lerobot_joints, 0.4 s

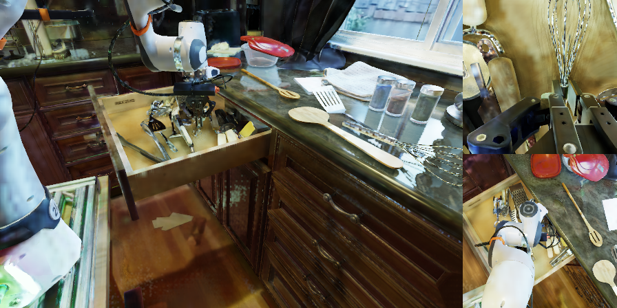R joints 33 38 15 -109 -18 146 -8, 425 461 -140, 0 0 -100, -92 40 0, 9. Camera 220 -392 293, 31 78 -55, 93 -37 0
{"j1.pos": 32.6, "j2.pos": 37.5, "j3.pos": 14.5, "j4.pos": -108.9, "j5.pos": -17.8, "j6.pos": 146.5, "j7.pos": -8.1, "grip.pos": 11}

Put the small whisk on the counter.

{"j1.pos": 30.7, "j2.pos": 31.0, "j3.pos": 16.3, "j4.pos": -112.9, "j5.pos": -15.9, "j6.pos": 144.1, "j7.pos": -9.7, "grip.pos": 0}
